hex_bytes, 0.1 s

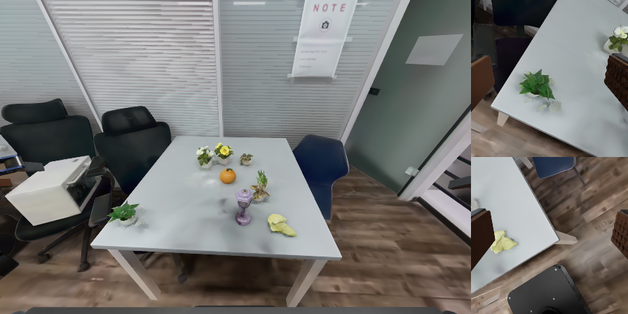R 506 260 235, 1 82 57, 79 34 -51, 75. L -531 263 311, -2 62 78, 88 -35 31, 75. Base. Camera 668, 0 55 83, 100 0 0

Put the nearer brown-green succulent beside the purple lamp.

80080080080080080000F8008008008008008000088397E5801
